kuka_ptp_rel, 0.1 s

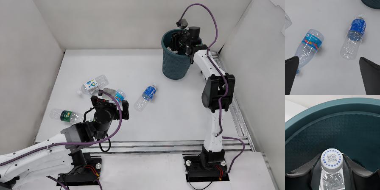R joints 5 132 119 -12 -19 -4, 638 -187 205, 83 42 -38, 43 -90 -7, 29. L joints -62 49 37 -9 -45 -20, 233 116 226, 94 -24 -26, -22 -97 8, 94. Camera -108 11 854, 52 -2 -86, -2 -100 1

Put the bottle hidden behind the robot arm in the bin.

R: PTP_REL {A1 -0.07, A2 0.34, A3 0.07, A4 0.19, A5 0.01, A6 0.56}
R: GRIP(0.0)
